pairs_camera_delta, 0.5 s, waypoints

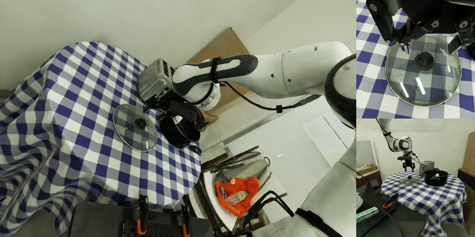R -117 -12 821, -73 51 46, 65 31 69, 84. Camera 553, 73 -52 -45

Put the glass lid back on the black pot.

position x=-32 y=+23 z=+19 rotation rx=+0.0 ry=-0.2 rz=+0.0 grip=-1
